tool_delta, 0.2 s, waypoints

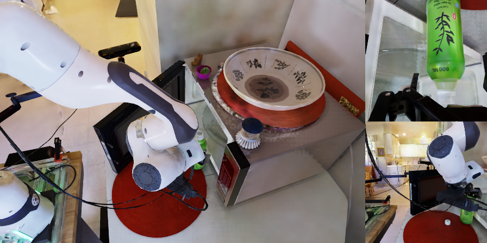R 40 675 482, 35 63 69, -89 0 45, 88. Camera 851, 0 74 67, 100 0 0

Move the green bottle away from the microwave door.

R510503497503502502499
